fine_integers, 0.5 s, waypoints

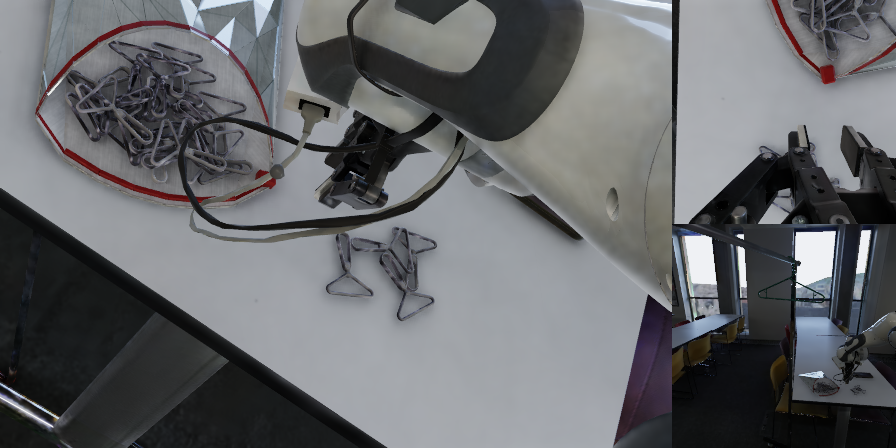R 648 -223 81, 5 -3 -100, 88 -47 6, 32. Camera 302 210 696, 38 -52 -76, -22 -85 47
64803,-22270,8079,26446,15962,451,3154

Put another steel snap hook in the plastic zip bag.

61504,-32610,7265,23928,20342,-31,3100
